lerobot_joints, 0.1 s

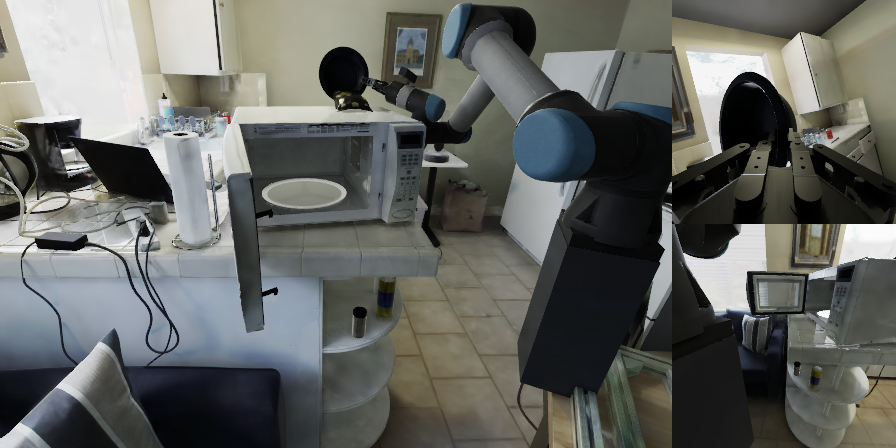R joints -237 -27 74 -245 -51 28, 678 -509 981, 93 -27 24, -20 -94 -26, 12. Camera 251 767 1028, 35 -84 -42, -92 -39 3
{"j1.pos": -236.9, "j2.pos": -27.1, "j3.pos": 73.9, "j4.pos": -245.1, "j5.pos": -50.7, "j6.pos": 27.7, "grip.pos": 14}

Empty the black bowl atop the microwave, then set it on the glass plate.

{"j1.pos": -237.1, "j2.pos": -27.7, "j3.pos": 74.9, "j4.pos": -248.1, "j5.pos": -49.8, "j6.pos": 25.1, "grip.pos": 0}
